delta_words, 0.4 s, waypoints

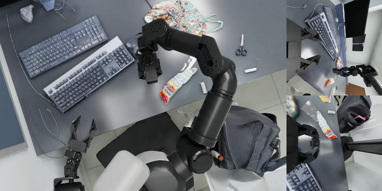R 38 1306 133, 10 92 -37, -98 3 -18, 52. L -270 1337 -67, 23 28 93, 97 0 -24, 58. Camera 1432, 0 100 3, 100 0 0

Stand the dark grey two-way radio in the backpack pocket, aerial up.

R right 66 up 29 near 48 tipnear 4 cw 18 tipright 14 close 41 L right 0 open 1
